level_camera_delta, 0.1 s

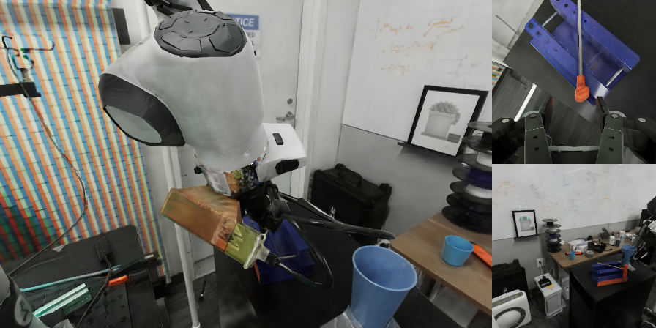R 6 286 371, 12 88 45, 83 16 -53, 50. Camera 446, -1 41 91, 100 2 0

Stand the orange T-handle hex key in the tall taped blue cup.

R509529505509501496499
